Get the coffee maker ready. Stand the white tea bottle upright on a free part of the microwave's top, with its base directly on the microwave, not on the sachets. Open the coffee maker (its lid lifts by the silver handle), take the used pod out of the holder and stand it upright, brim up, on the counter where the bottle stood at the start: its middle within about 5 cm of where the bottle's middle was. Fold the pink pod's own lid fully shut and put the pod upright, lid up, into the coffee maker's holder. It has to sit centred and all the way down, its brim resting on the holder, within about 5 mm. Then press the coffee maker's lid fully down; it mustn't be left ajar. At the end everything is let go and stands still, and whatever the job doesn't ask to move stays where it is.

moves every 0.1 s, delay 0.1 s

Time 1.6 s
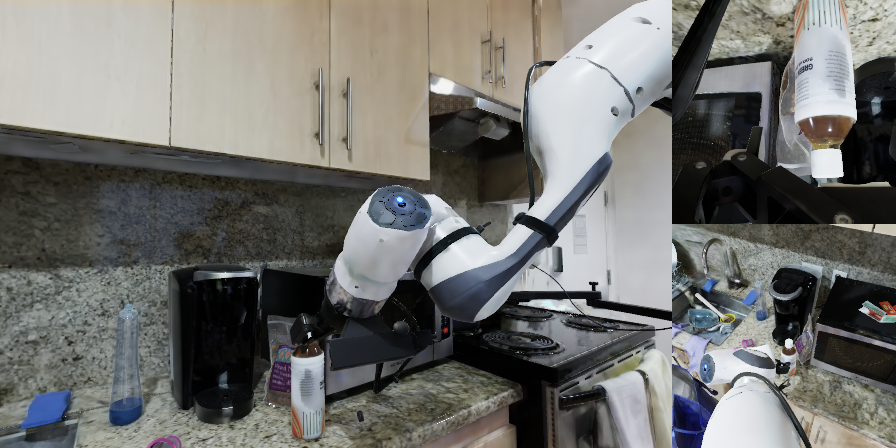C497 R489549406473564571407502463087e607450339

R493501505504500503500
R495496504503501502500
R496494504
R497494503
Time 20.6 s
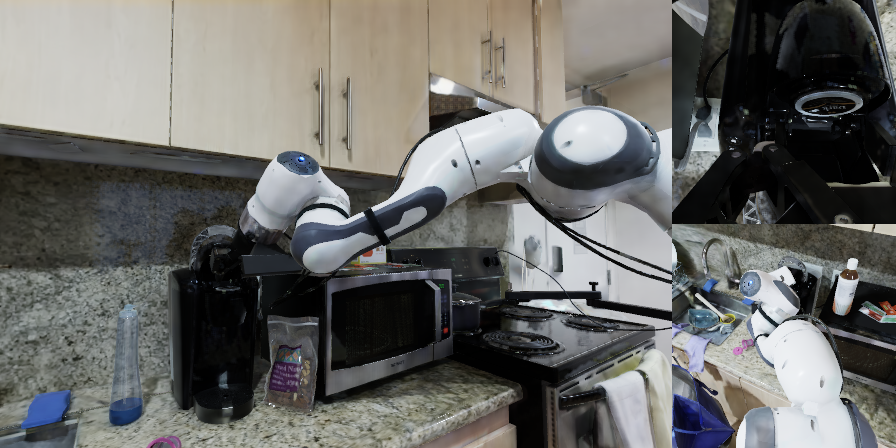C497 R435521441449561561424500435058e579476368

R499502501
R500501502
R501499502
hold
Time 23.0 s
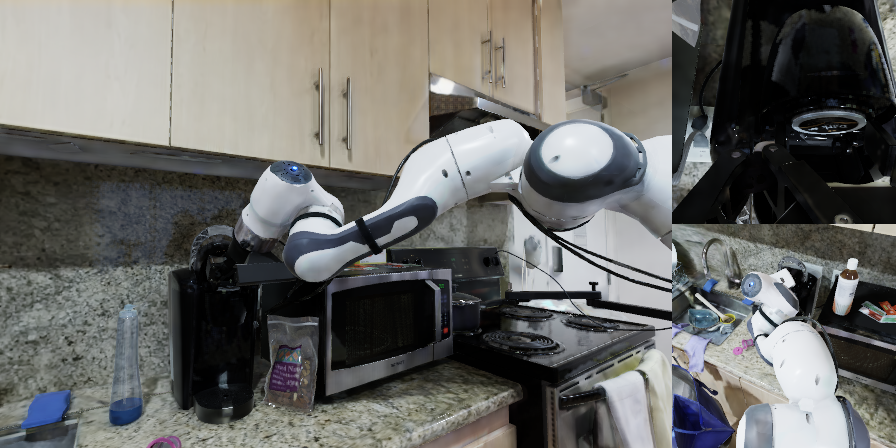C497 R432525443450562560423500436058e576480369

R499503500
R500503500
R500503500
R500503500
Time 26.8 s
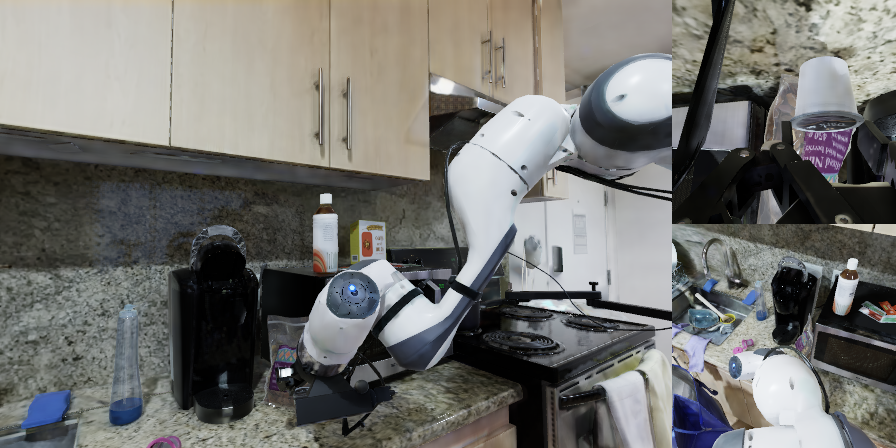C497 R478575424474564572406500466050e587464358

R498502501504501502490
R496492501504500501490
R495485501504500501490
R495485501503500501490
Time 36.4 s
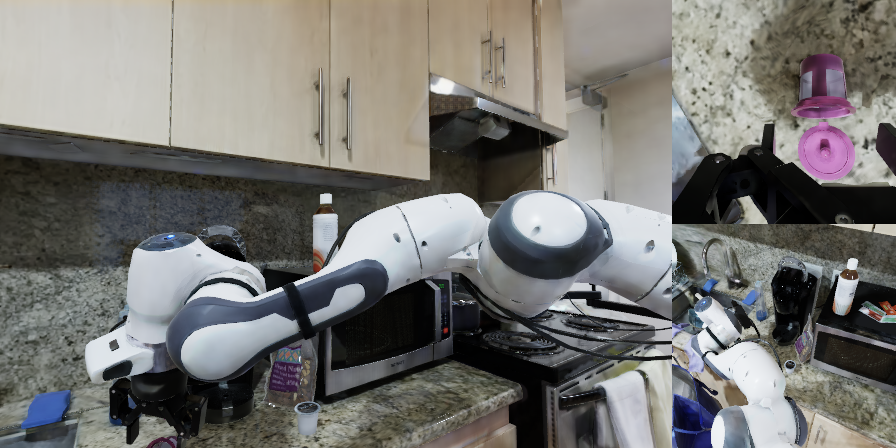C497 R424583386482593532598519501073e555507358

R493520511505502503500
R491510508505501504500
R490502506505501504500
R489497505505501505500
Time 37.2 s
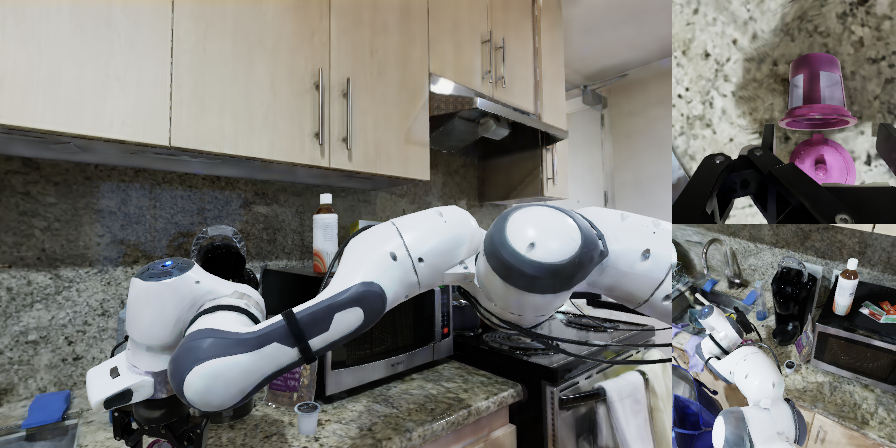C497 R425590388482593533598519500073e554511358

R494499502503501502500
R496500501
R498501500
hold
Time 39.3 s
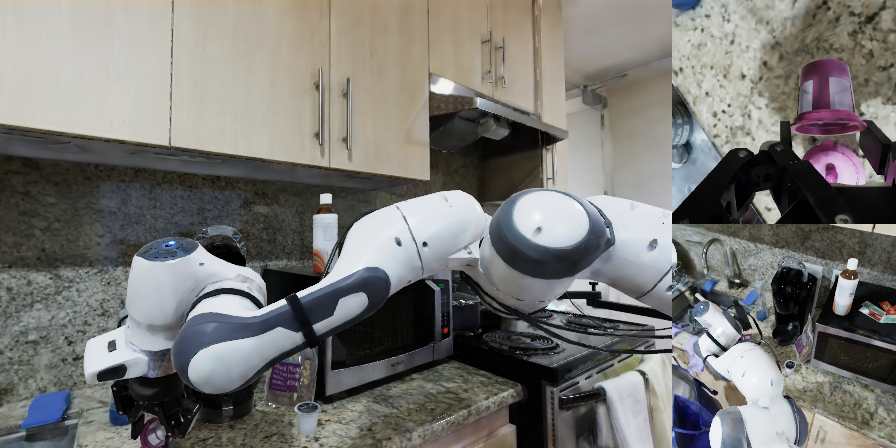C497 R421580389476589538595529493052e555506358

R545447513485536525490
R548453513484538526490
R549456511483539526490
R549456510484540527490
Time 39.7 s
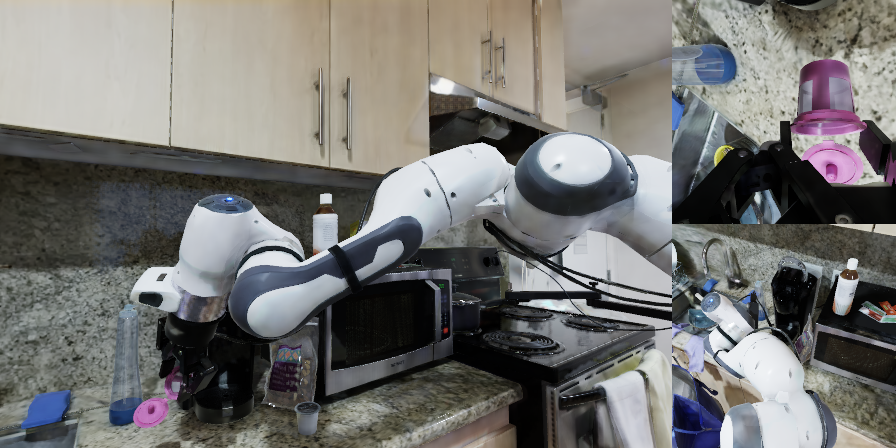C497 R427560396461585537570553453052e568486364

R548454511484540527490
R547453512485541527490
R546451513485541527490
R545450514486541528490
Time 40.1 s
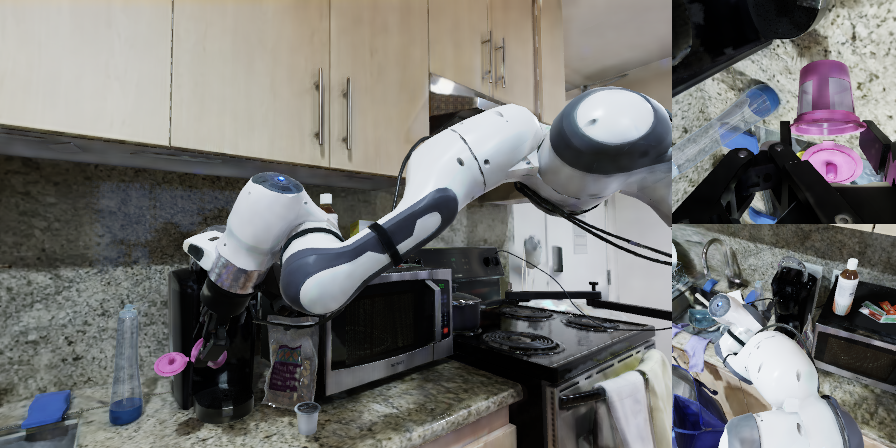C497 R435547402452578541527557423052e579472362

R544449515486541528490
R542449516487540529490
R538449516487540529490
R535450517487540529490
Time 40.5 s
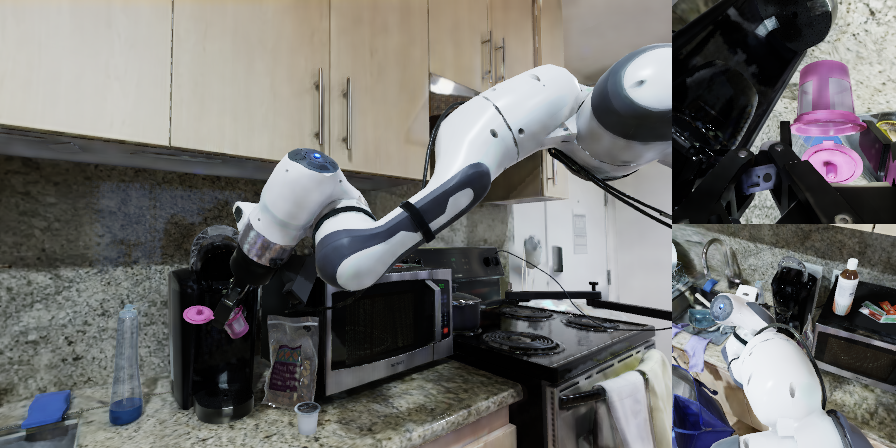C497 R444532408448569550476544414052e588463356

R526453520488539528490
R518456525488539528490
R506465528490534523490
R494472531492529518490
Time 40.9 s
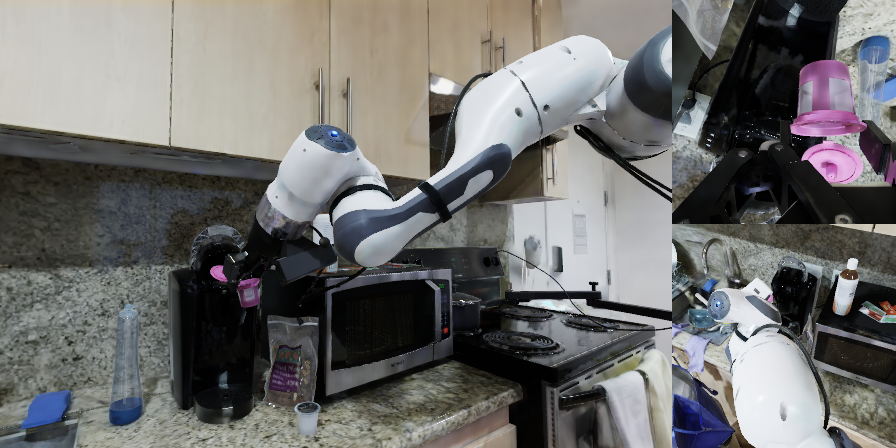C497 R449520414449563559438521424052e593458351

R488480527495522513490
R484486523496517510490
R486494515498510505490
R489498509499506502490
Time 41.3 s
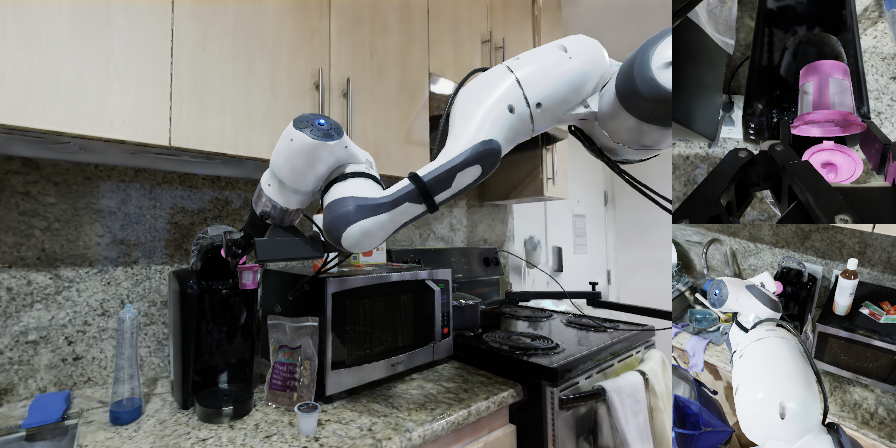C497 R448512423454559566419502442052e591459352

R493499505500504500490
R496499503501503499490
R498498502501503498490
R499498501502503498490
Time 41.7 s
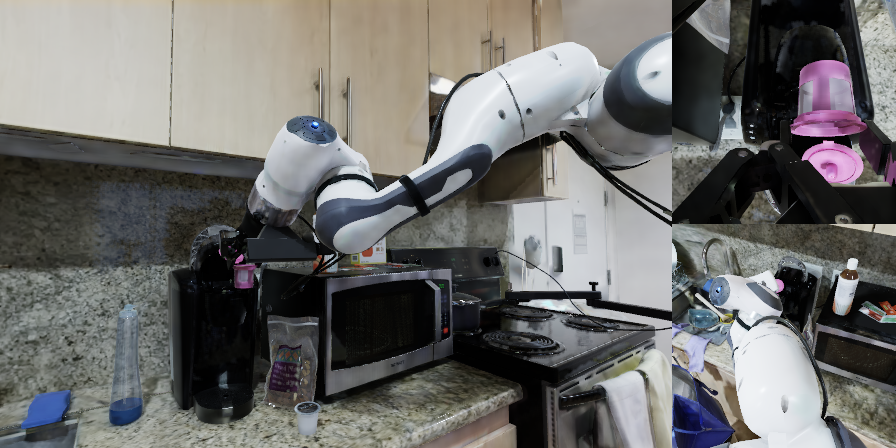C497 R446512424454559566418499443052e589461353

R498498500501502498490
hold
hold
R500501502
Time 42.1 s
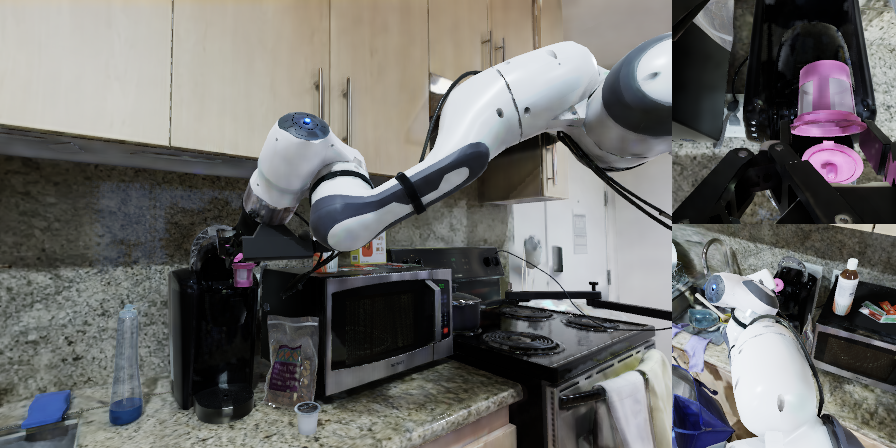C497 R446511424456559568416501446052e588461353

R501501502
hold
hold
hold
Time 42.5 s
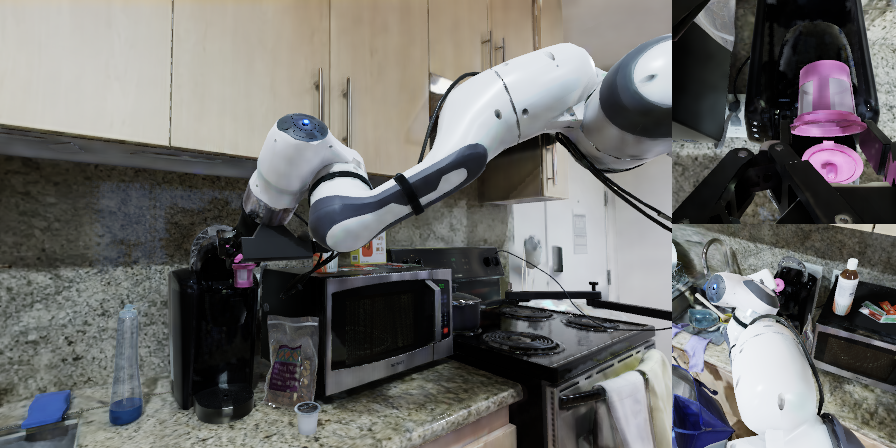C497 R446512425457559568416501446052e588462353

hold
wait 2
R494500507
R488500516
R481501525
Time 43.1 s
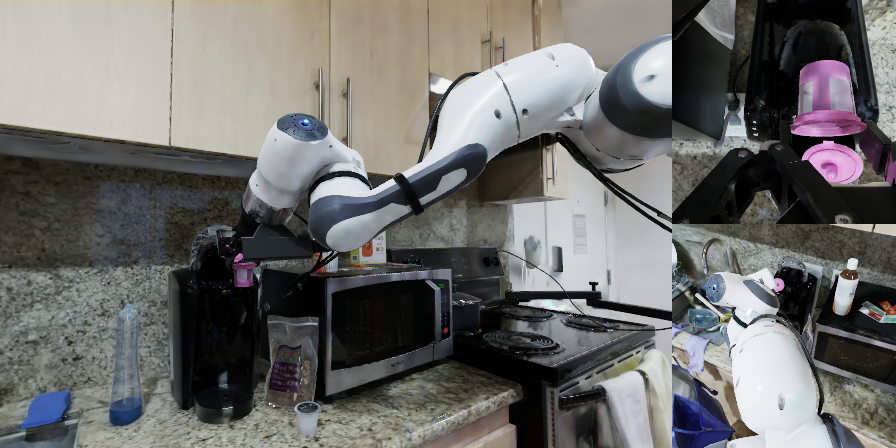C497 R446511425457559568416501446052e587462353

R477503531499500501490
R474505533
R473505534
R474505531
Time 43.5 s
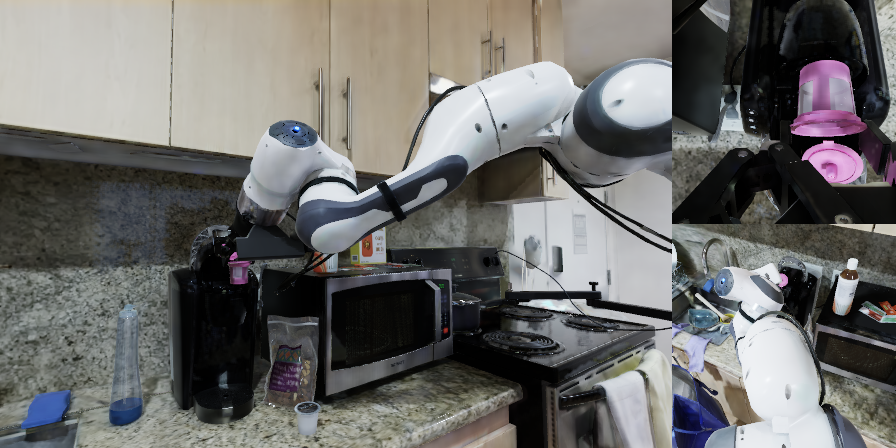C497 R440511433456558569416502445052e582467357

R476505529
R479506524
R481506521
R486504514
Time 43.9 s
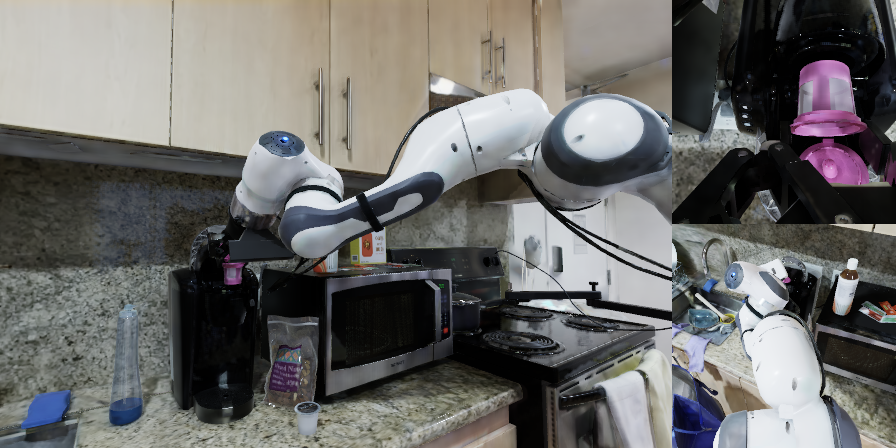C497 R435512441456558569417502445052e576474362

R490503507
R493510502
R496516500
R497523500
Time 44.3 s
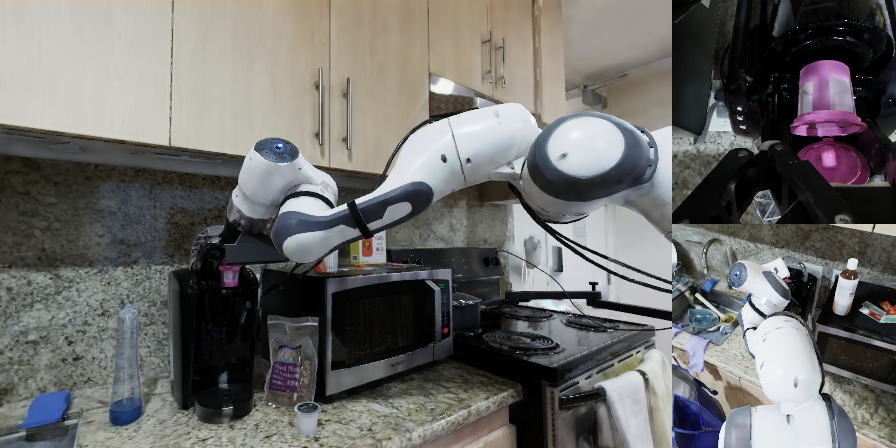C497 R432514443456558569417502445052e573479364

R498527500
R498525500
R499521500
R499516500501500503490
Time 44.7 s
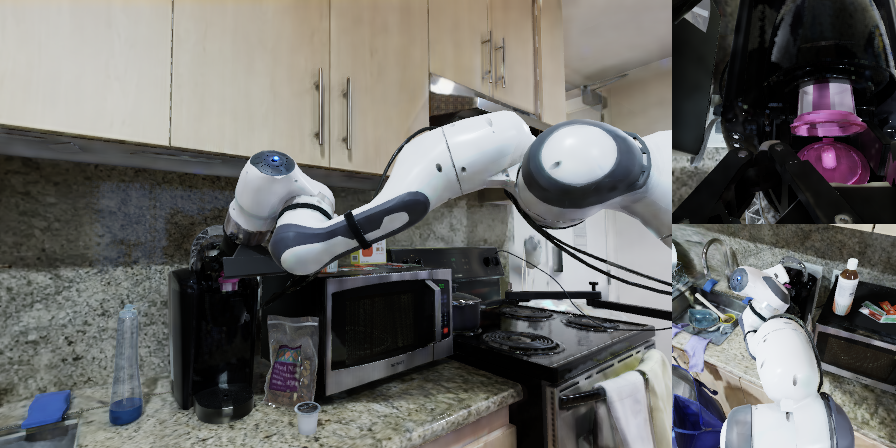C497 R432521443457560568416503445052e572480364

R500513500501500504490
R500508499501500504490
R500505499500500503490
R501503499500500503519
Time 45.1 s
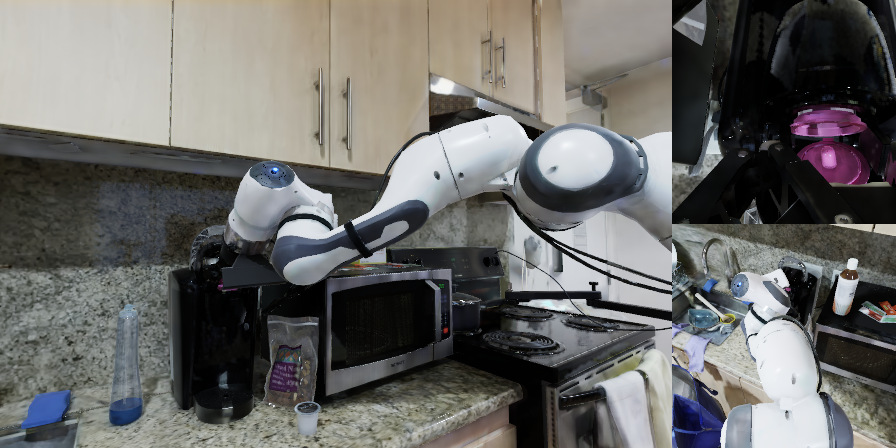C497 R432525444457559568416502445052e572481364

R501502499500500503519
R501502499500500503519
R501502499500500503512
R501502499
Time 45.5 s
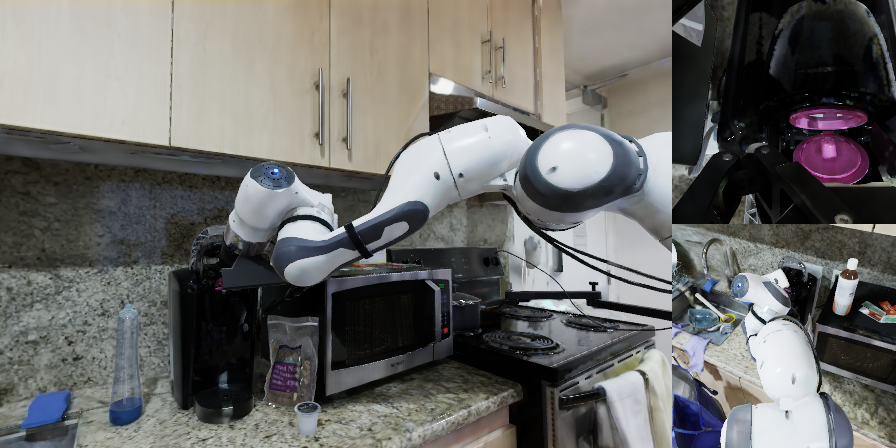C497 R432525444456559568416501445068e572481364

R502501498
R502499498
R502497498
R502497499
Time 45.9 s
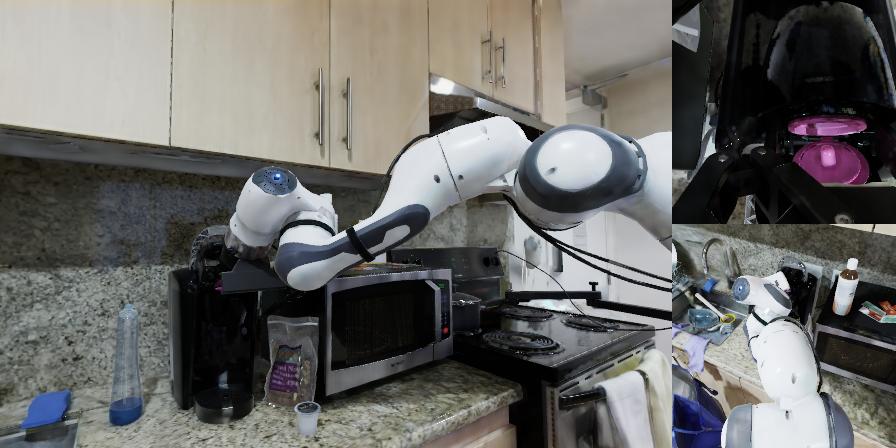C497 R431526444455558568416500445070e572481364

R502497499
R502499500
hold
hold
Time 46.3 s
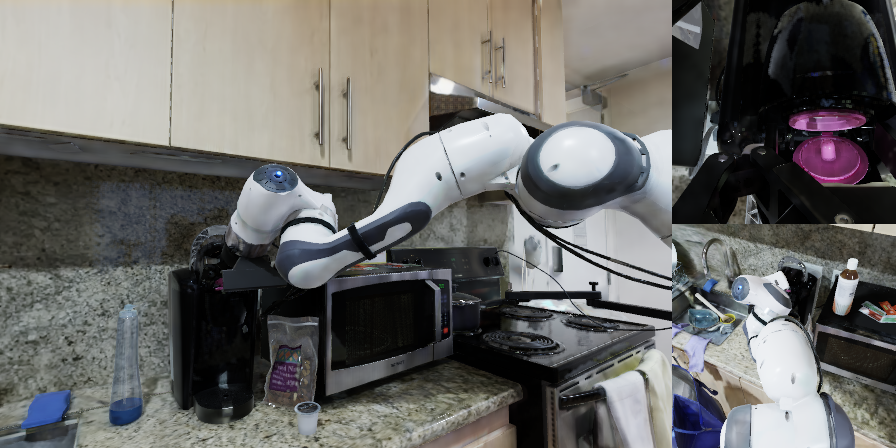C497 R432525443455558568416500445070e572480364

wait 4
R499492501
R499484502
R498475503
R498470503
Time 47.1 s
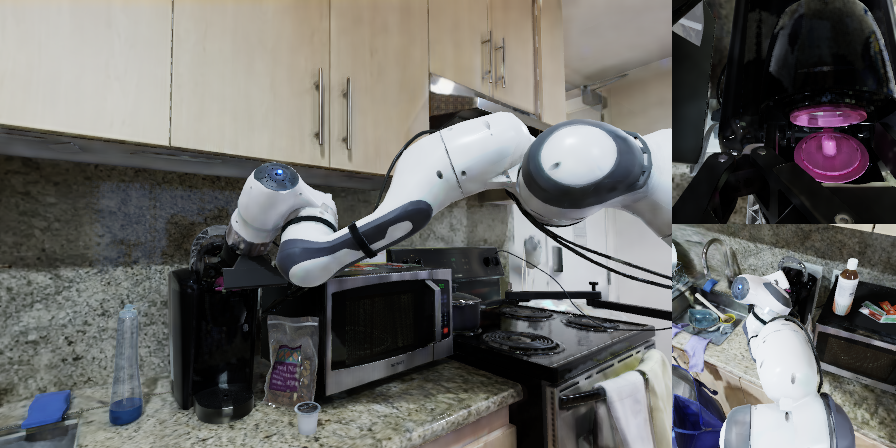C497 R432523443455557569416500445070e573480364

R498473503
R498477503498500497500
R498487501498500497460
R498495500497500497460
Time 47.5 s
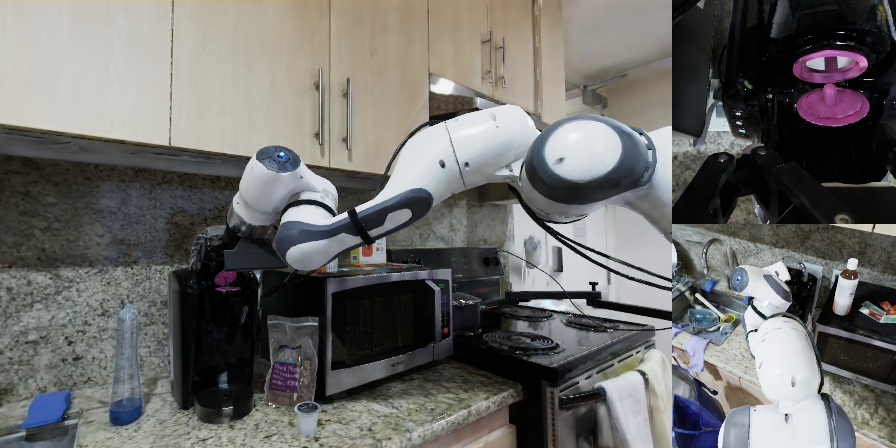C497 R432514444454555570416500445068e573479363

R498500500497500497460
R498502500497500497462
R499509497497500498471
R501515495497500498481
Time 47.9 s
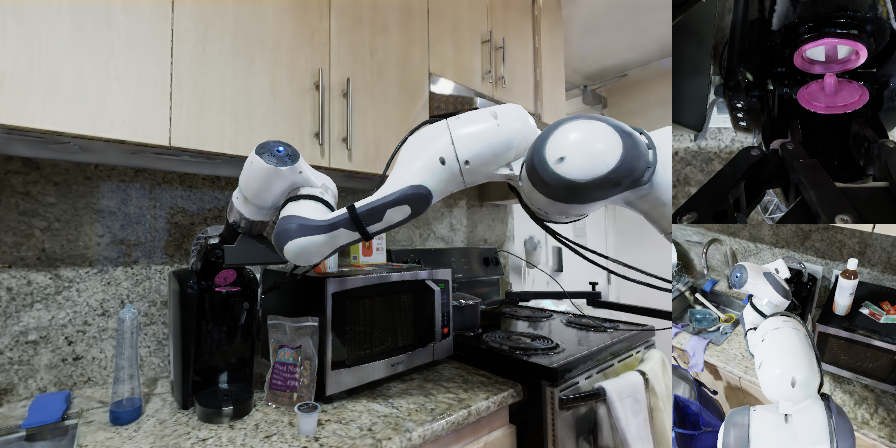C497 R432513444455556570416500446035e573479363

R502521493498500498489
R504525491
R504524492
R504520493
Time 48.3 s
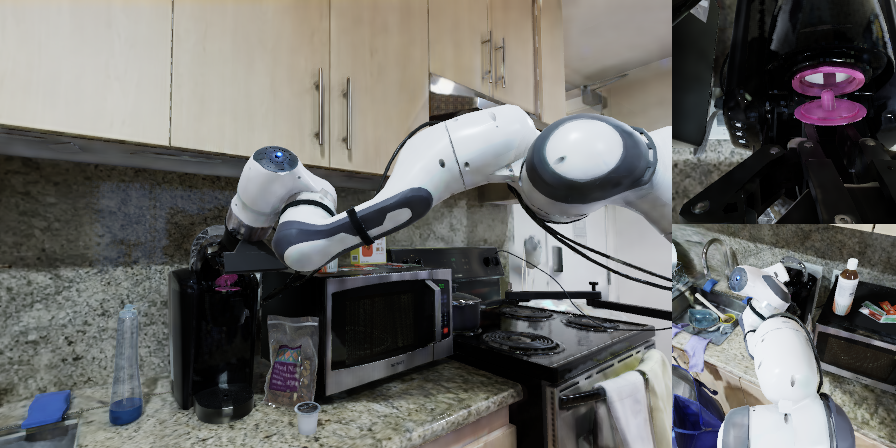C497 R433518443456558569416501446020e573479363

R503515496
R502512498
R502507499
R501503500
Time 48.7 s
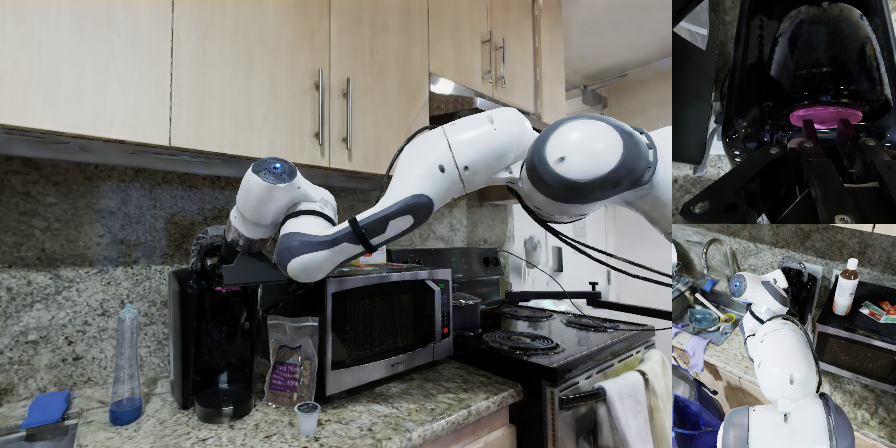C497 R433524442457559568416501446020e573479363

R502502499
R502502499
R502502499
R501502499
R501502499
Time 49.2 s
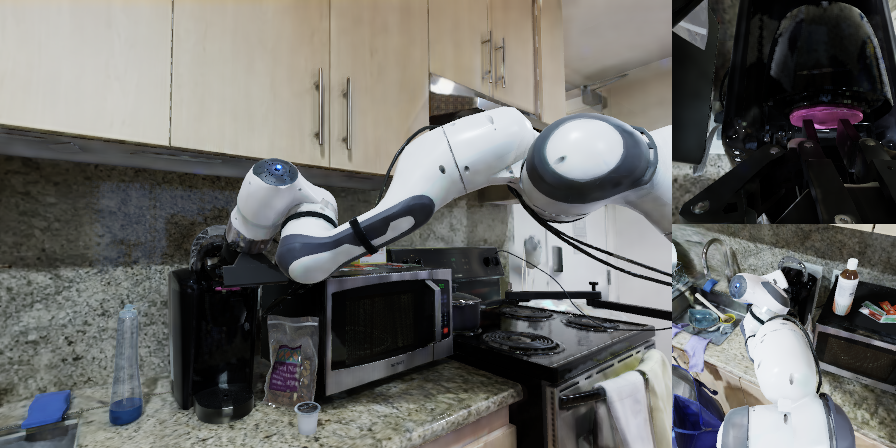C497 R433524442456559568416500446020e573478363

R501502499
R501502500
R501502500
R500502500
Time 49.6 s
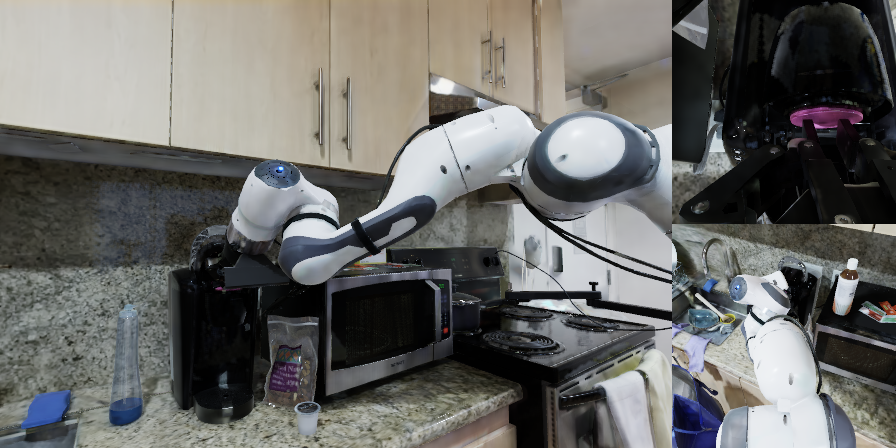C497 R433524442456558569416500446020e574478363

R500502500
R500502500
R506495491
R511487482
R519472474502497502480
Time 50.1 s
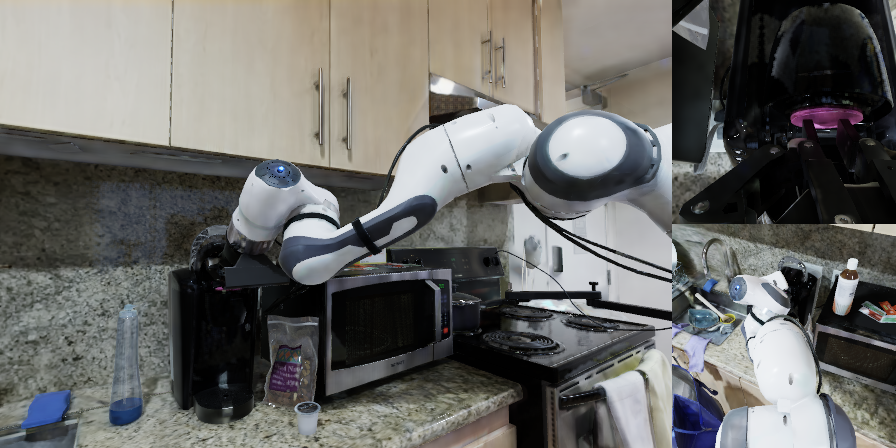C497 R434524441456558569416500446020e575476362

R525456469504494504480
R525439485510487508483
R524429502515482512492
R518430522515482512500
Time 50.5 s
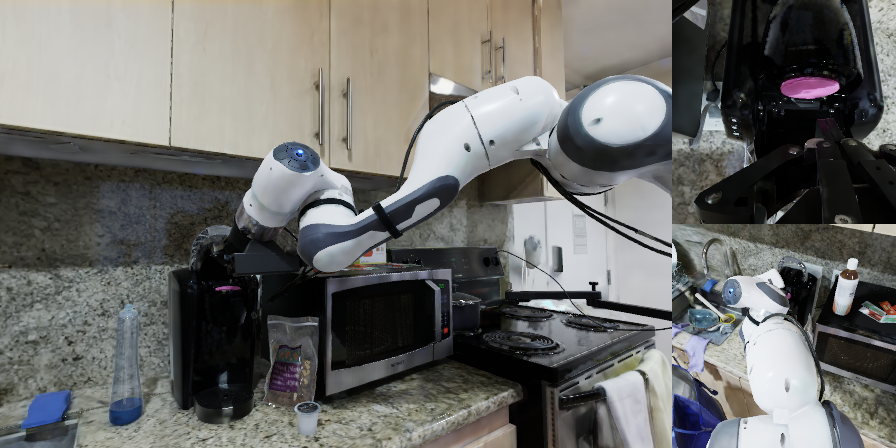C497 R437512434447551568421500439000e581469359

R511437534512485510500
R500444539509488508500
R488446540508489507500
R475456542507491506500
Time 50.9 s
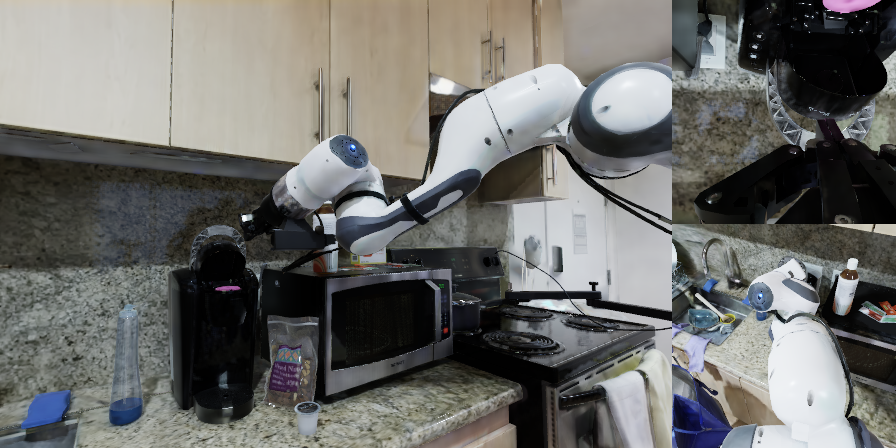C497 R443497443434539565430499429000e588464360

R465466545505493505500
R458481545503495504500
R456490546502496503500
R461494544501498503500
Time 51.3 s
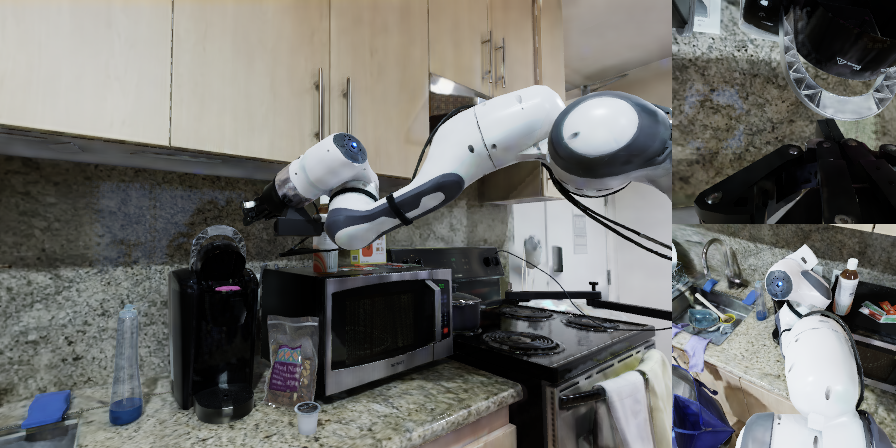C497 R438488453429534561435501424000e585471368

R468494542501500503500
R480498533501501503500
R489503524501501503500
R500505512499501501500
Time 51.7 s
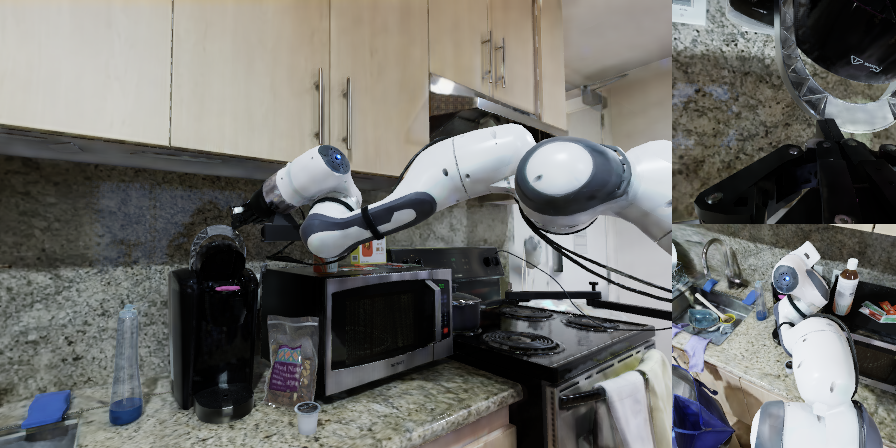C497 R430490460427532560437501423000e578482374

R507510503
R513514493497501498500
R519517484496501496500
R524521476494502493500
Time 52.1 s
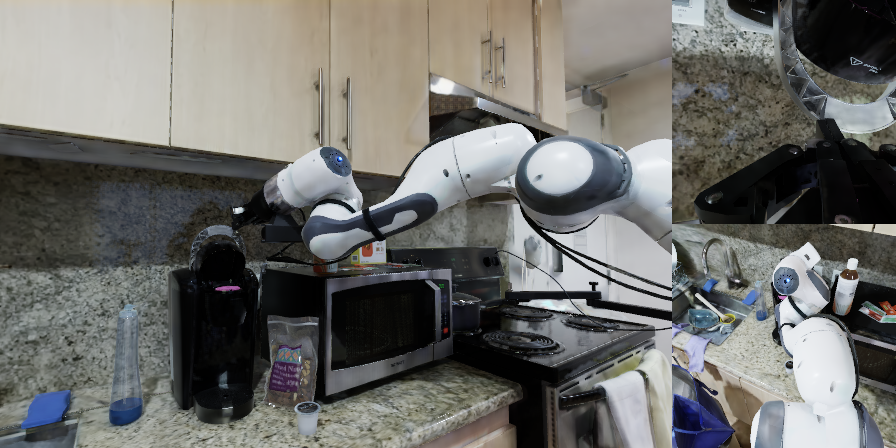C497 R431491459427533560437500422000e579481374

R527517470494501492500
R530513467494502492500
R532514467493502491500
R531519469492503491500
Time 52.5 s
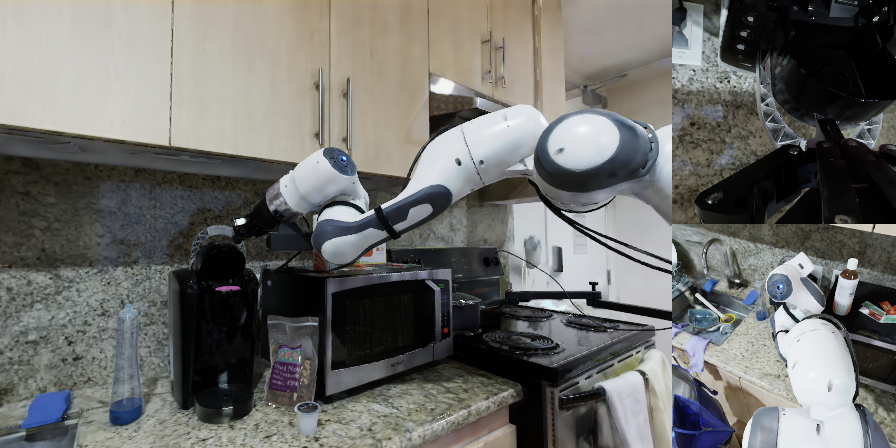C497 R435499450429541557438500422000e583473369

R528524471492503490500
R524525474493502491500
R520525478494502493500
R517520484495502495500
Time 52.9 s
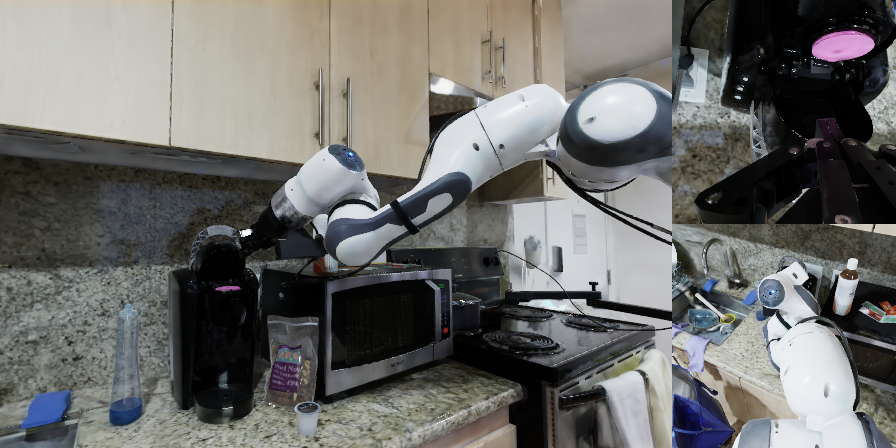C497 R441508441433550554437500422000e588467365

R514515489497502497500
R510508494498502498500
R507503497
R504496500
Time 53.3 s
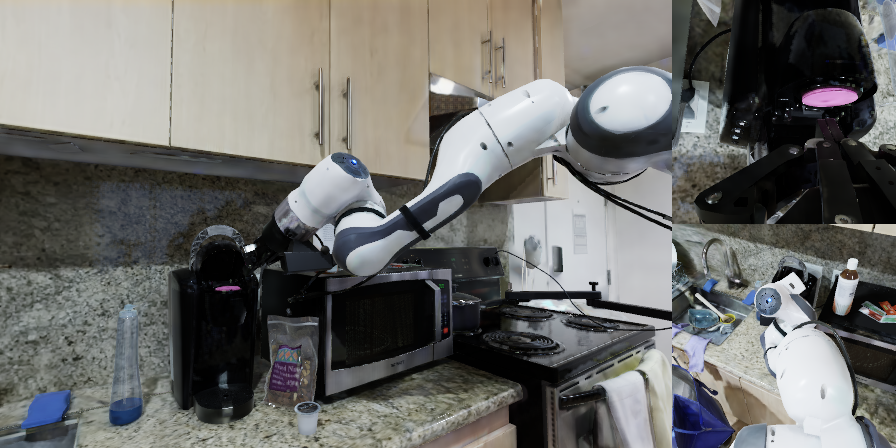C497 R445516437435555553437500423000e590465363

R502491502
R500488503
R499486503
R499486503
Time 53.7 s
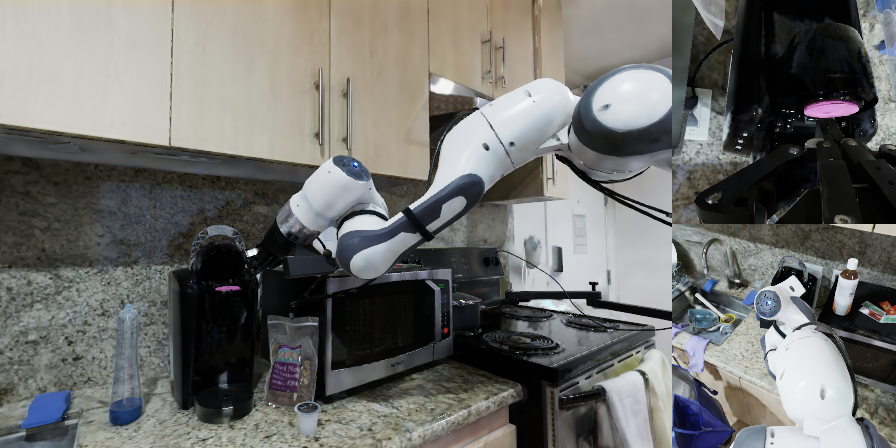C497 R446518436436556553436500423000e590464362

R498487503
R498488503
R498492503
R498495503
